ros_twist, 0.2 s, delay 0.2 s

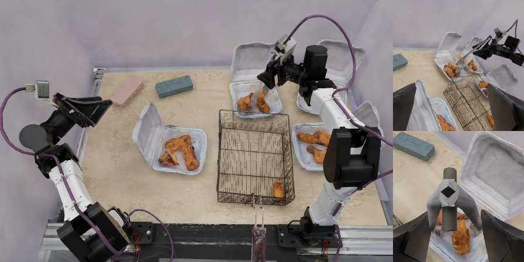R 511 -183 242, 67 68 -30, 72 -70 3, 61. L 292 316 377, 80 -59 13, -54 -62 57, 87. Camera -157 3 986, 50 6 -87, 3 -100 -5

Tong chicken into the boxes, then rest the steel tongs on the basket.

right_twist: {linear: {x: 0.003, y: -0.002, z: -0.003}, angular: {x: 0.02, y: 0.01, z: -0.01}}
right_gripper: {position: 0.064}
left_twist: {linear: {x: 0.000, y: 0.000, z: 0.000}, angular: {x: 0.00, y: 0.00, z: 0.00}}
left_gripper: {position: 0.088}
